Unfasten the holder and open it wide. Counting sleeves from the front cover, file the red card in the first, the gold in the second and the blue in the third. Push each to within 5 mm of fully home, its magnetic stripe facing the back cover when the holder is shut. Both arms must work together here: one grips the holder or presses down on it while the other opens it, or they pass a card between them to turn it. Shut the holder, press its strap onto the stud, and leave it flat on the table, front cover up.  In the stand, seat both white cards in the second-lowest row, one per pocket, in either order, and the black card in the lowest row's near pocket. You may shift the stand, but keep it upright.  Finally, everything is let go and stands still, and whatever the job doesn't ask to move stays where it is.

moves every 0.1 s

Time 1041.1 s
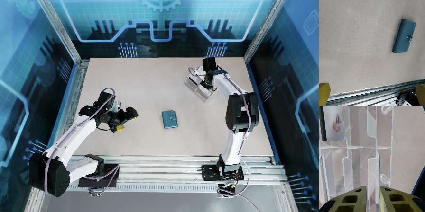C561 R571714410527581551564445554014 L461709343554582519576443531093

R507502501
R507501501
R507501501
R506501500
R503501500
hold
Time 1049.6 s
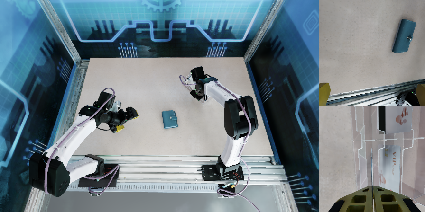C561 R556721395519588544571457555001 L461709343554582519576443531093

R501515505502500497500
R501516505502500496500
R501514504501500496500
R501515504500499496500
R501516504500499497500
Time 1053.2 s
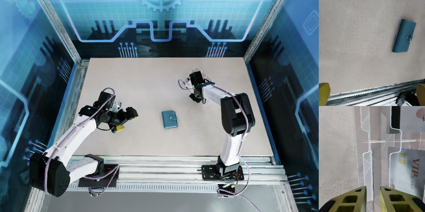C561 R557729396521587545569454556014 L461709343554582519576443531093

R500498501
R500498501
R500498501
R500498501
R500498501
R500498501
R500498501
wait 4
R500494498
R498489495
R498484493
R497480490
R495472486
R494467481
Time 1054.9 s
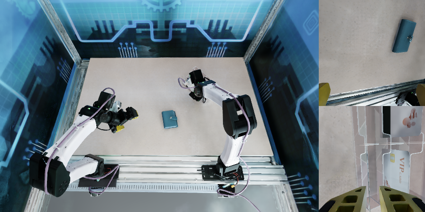C561 R555723396520586548570454555014 L461709343554582519576443531093

R495464478
R497464475497501498500
R500476479497502497500
R504489482496502497500
R506500486495502496500
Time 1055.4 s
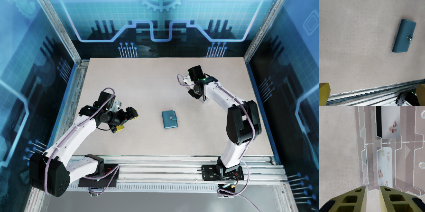C561 R552713393518585549570454554014 L461709343554582519576443531093

R507502488496502496500
R506501490497501496500
R506500491497501497500
R505500492498501497500
R503500494
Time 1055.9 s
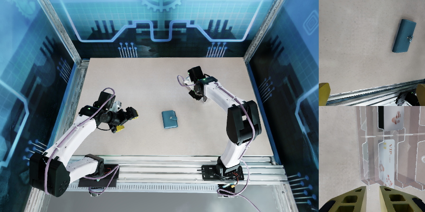C561 R553713391521586546570454555014 L461709343554582519576443531093

R501499497
R501499498
hold
hold
R500502499
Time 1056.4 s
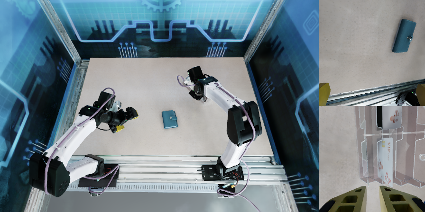C561 R553712390522586546570453554014 L461709343554582519576443531093

R500502499
R500502499
R500502499
R500502499
R500502499
R500502499
R500502499
R500502500
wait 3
R500484489500500500540
R501467477500500500540
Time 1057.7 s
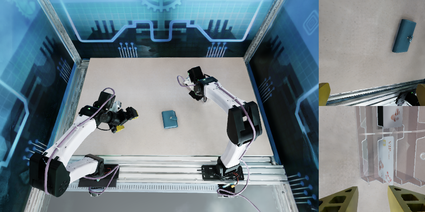C561 R553711389521586546570453555042 L461709343554582519576443531093

R508455465500500500540
R516450458500500500540
R527457456498500499532
R534467453496500498513
R526486466494500497500
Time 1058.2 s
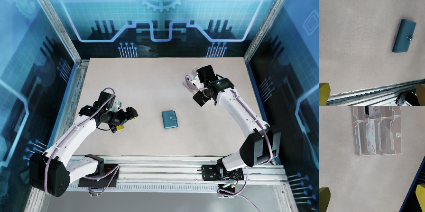C561 R559690374520583552571452551093 L461709343554582519576443531093

R518500479493500497500
R507508491493499498500
R504510496494498498500
R503509498495498499500
R503508499495499499500
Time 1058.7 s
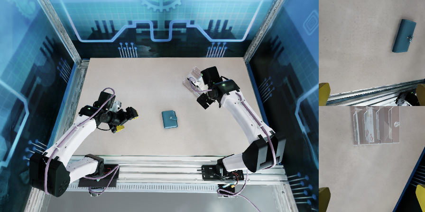C561 R561690371521584549570452553093 L461709343554582519576443531093

R502507499496499500500
R500506500496499500500
R499505501
R498503501
hold
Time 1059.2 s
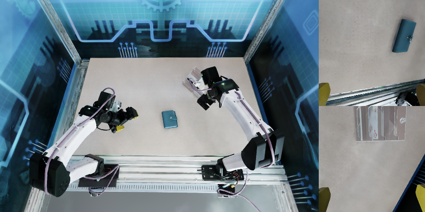C561 R562692370521587545569454556093 L461709343554582519576443531093

R499497501
R500497501
R500497502
R500497502
R500497502
R500497502
R500497502
R500497502
R499497501
R500498501
hold
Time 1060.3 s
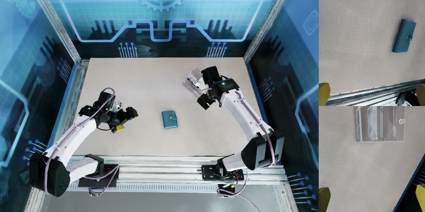C561 R562691371521586546569454555093 L461709343554582519576443531093

hold
hold
L514502505499500503460
L528505510498500506460
L536505516497500508460
L538503525500498509460
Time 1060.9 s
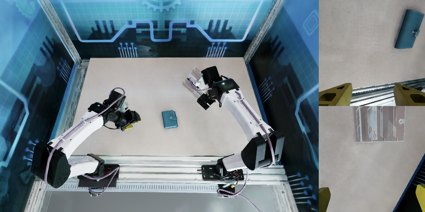C561 R562691371521586546569454555093 L469711343549586511581450531036

L538502529501496509460
L537503527502495509474
L537506526501495510492
L537507525501495510500
L536508524500496510500
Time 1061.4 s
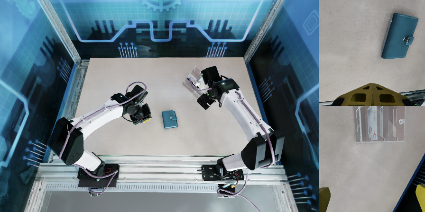C561 R562691371521586546569454555093 L485714350540591509586459532000

L535511522499496511500
L533515519498496512500
L530517515497497513500
L528521512496497514500
L526523511496497514500
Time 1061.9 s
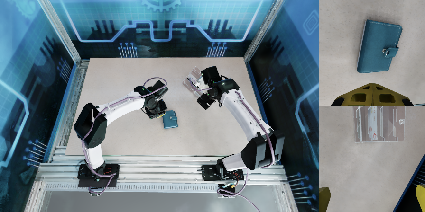C561 R562691371521586546569454555093 L502718358532595508588468533000

L523524510496497514500
L513520505497498512500
L507520502497498512500
L503520501497498511500
L505521502498499511500
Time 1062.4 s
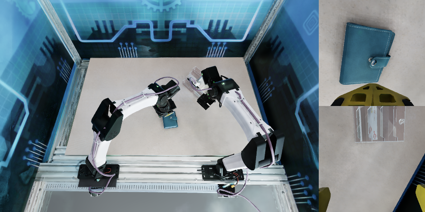C561 R562691371521586546569454555093 L510723361524597505590475535000

L503521500498499510500
L501519499498499510500
L500516499498499509500
L500515500498499508500
L500516499498499508500
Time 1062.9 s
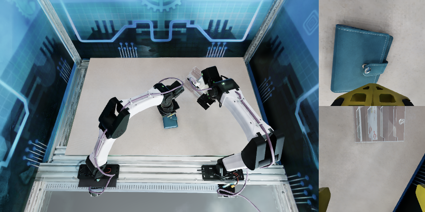C561 R562691371521586546569454555093 L513727362521598504591479536000

L500517498498500509500
L499516497498500509500
L497514497499500508500
L494512496499499507500
L494510497499499507500
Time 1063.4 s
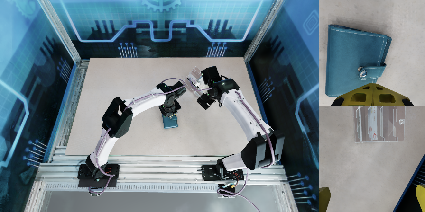C561 R562691371521586546569454555093 L514728363519598503591481536000

L494511497499499507500
L494511497499500507500
L495509497499500506500
L496506497500500504500
L498502499
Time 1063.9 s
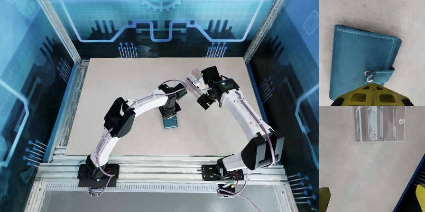C561 R562691371521586546569454555093 L513731362513599503592487536000

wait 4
L499502499
L499505499
L499508499
L499510498
L499512498
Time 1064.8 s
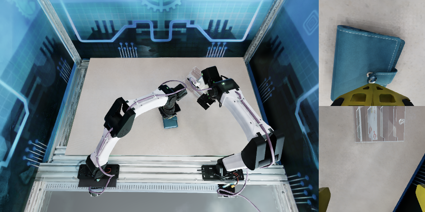C561 R562691371521586546569454555093 L512732361512599502592488537000

L500511499
L501510500
L502510501
L502510501
L501512500
L501513500
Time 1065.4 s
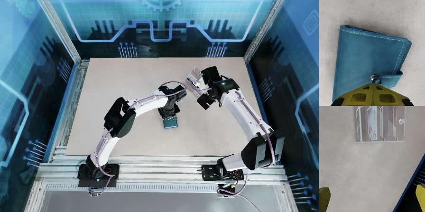C561 R562691371521586546569454555093 L511734361512599502592489537000

L501514500
L501516500
L501517500
L501518500
L501519499
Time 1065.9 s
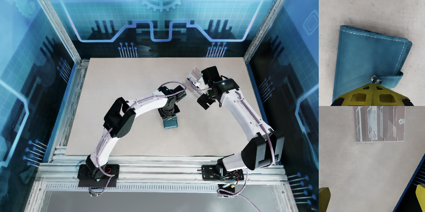C561 R562691371521586546569454555093 L511734361512599503592488537000

L501520499
L501522499
L501521499
L501521499
L501520499
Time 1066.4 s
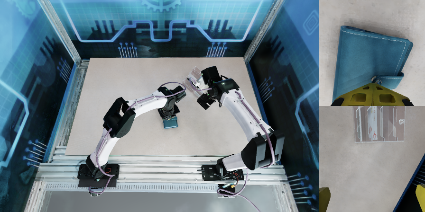C561 R562691371521586546569454555093 L511734361512599503592488537000

L501520499
L501520499
L501520499
L501520499
L501519499
L501519499
L501519499
L501519499
L501519499
L501519499
L501519499
L501519499
L501519499
L501519499
L501519499
L502519499
L502519499
L501520499
L502521499
L502523499
L502524499
L502525499
L502526499
L502527499
L502528499
L502529499
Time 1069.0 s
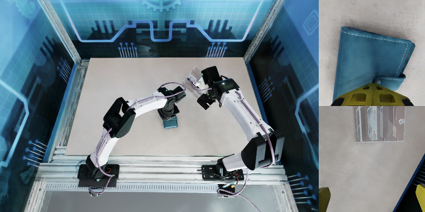C561 R562691371521586546569454555093 L511735361512599503592487537000

L502530499
L503530499
L503529499
L503529499
L503529499
L503529499
L503529499
L503529499
L503529499
L503529499
L503529499
L502529499
L502529499
L503529499
L503529499
L502529499
L503529499
L502529499
L503529499
L503529499
L502529499
L503529499
L503529499
L503529499
L502529499
L503529499
L503529499
L503529499
L503529499
L503529499
L502529499
L503529499
L503529499
L502522500
L501516500
L501509500
L500502500
L500490500
L501477501
L501478501
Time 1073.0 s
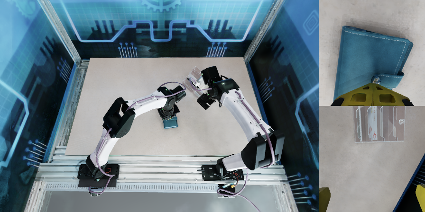C561 R562691371521586546569454555093 L511733361512599504592487537000

L501483501
L498491498
L498493498
L500493500
L501493500
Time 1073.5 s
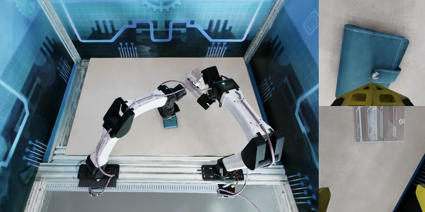C561 R562691371521586546569454555093 L511731361511599503592488537000

L501493500
L502493501
L502493501
L502493501
L502494501
L501494501
L501495501
L501495500
L501497500
hold
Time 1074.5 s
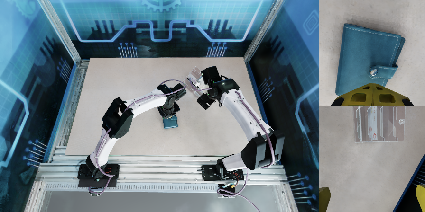C561 R562691371521586546569454555093 L511730361513599504592487537000

hold
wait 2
L487487495501500496540
L474473491503500492540
L463469487504500489540
L462472492506500488540
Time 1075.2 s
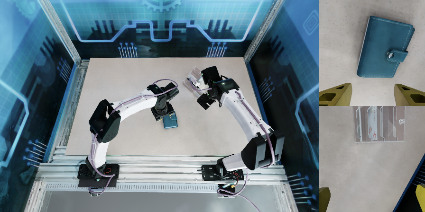C561 R562691371521586546569454555093 L502720356519598505591481537056

L470484496506500489540
L472495494505501490528
L471498492504502490512
L471497493504502490505
L471494494505501489500
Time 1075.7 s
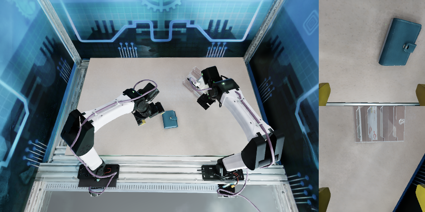C561 R562691371521586546569454555093 L487714352530595509588469536093

L471495494506502488500
L472498492505502489500
L470498492505502489500
L472498492505503489500
L473500492505503490500
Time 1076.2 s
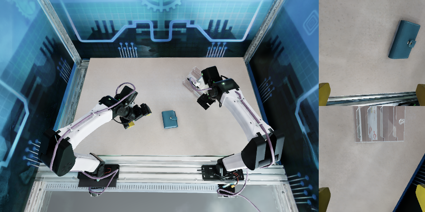C561 R562691371521586546569454555093 L472709347542590515582456536093

L484502495504503492500
L488504496503504493500
L489505497502503494500
L487506497502502495500
L490505496502503495500
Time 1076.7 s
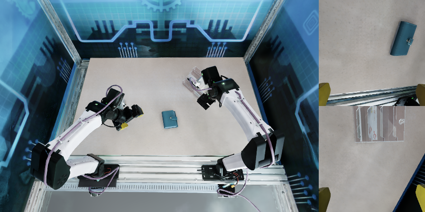C561 R562691371521586546569454555093 L465707345548586519579448533093

L492506496501503496500
L493508496500503496500
L493509495500502497500
L493509494499502497500
L493509494499502498500
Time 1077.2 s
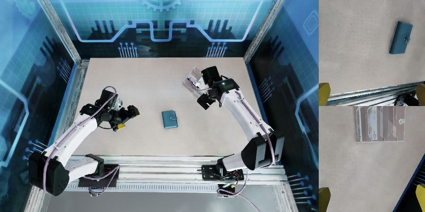C561 R562691371521586546569454555093 L462706345552583521577444531093

L494509495498502498500
L497510495498502499500
L499511496497502499500
L500511496497501499500
L500511497
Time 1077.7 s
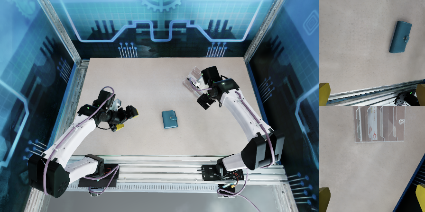C561 R562691371521586546569454555093 L461706344553582520577443530093

L499511497
L500509499
L501505501
L501502503
L501501504
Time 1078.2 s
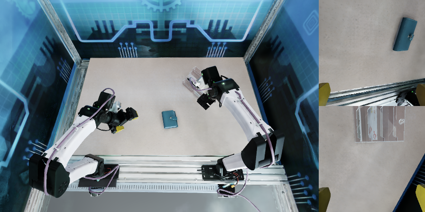C561 R562691371521586546569454555093 L460708342553583518577444531093

L501501504
L501501503
L501500502
hold
hold
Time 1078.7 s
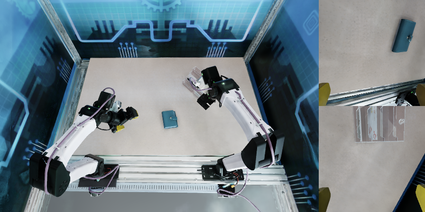C561 R562691371521586546569454555093 L461708343554582519576443531093

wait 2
L506500513496501499500
L511499527493501499500
L515495537492502498500
L520489542493502496500
L522487540493502495500
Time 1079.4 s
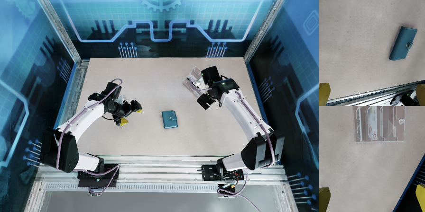C561 R562691371521586546569454555093 L466711354554584509577447536093

L522490535492502495500
L524496530489502496500
L526499527487502496500
L527500524486502497500
L530502521485502497500
